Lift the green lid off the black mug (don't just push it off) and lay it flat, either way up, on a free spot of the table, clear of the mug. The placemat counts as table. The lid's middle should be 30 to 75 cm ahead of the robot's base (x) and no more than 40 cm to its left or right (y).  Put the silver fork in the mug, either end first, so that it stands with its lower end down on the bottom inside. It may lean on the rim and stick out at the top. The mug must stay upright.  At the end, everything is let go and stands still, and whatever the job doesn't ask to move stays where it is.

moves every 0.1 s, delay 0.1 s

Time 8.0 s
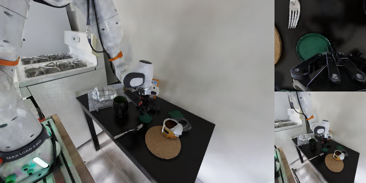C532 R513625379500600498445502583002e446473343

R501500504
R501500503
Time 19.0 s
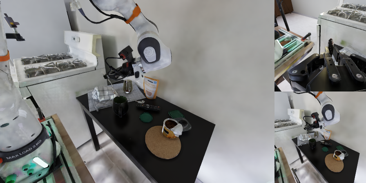C532 R458560384409538515516500599013e437463331

R498499499
hold
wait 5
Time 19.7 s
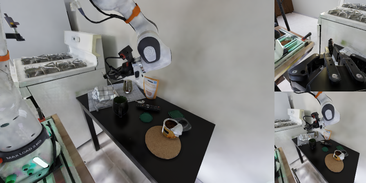C532 R458560384409538514516500599013e437463331

hold
hold
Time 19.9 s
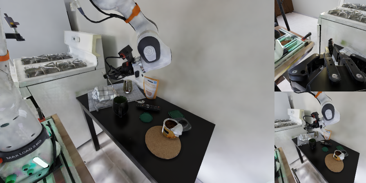C532 R458559384409538514515500599013e437462331

hold
hold
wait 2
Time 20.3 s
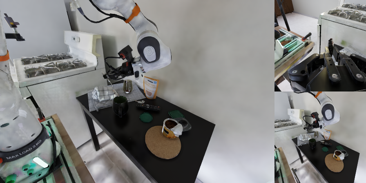C532 R457559383409538514516500599013e437462331

hold
hold
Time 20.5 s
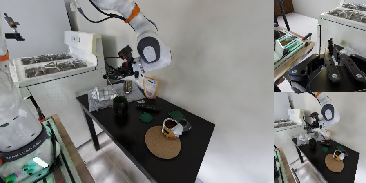C532 R457559383409538514515500599013e437462331

hold
R502507501
R503513500
R506527500
R509541500
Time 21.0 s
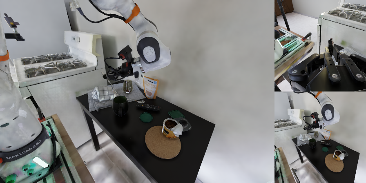C532 R457560383409538515515499599013e437462331

R512554500
R514563501
